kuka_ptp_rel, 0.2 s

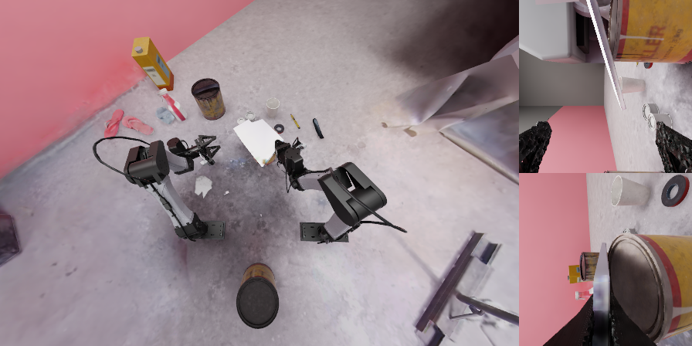R joints 31 110 37 55 9 89, 416 -69 260, 89 33 -32, -27 -19 -95, 10. L joints 19 134 52 61 78 110, 429 248 227, 49 -87 -6, -5 4 -100, 93. Camera 64 0 907, 29 2 -96, 2 -100 -2

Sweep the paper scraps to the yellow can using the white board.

R: PTP_REL {A1 -6.79, A2 2.49, A3 4.94, A4 -3.73, A5 -16.34, A6 -3.18}
R: GRIP(0.0)
L: GRIP(94.0)
